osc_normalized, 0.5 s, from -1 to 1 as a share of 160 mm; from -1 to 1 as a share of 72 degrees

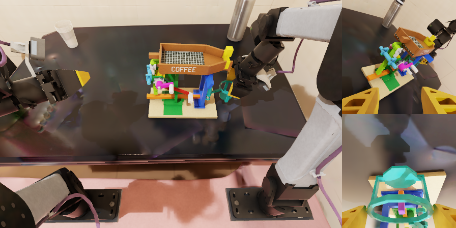R 351 -200 88, 6 34 -94, -99 12 -2, 62. L 247 221 237, 62 -77 -17, -58 -59 55, 37. Camera -81 11 547, 57 -1 -82, -1 -100 0

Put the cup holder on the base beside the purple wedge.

[0.007, -0.006, -0.004, 0.000, -0.003, -0.003, 0.54, 0.000, 0.000, 0.000, 0.000, 0.000, 0.000, 0.22]
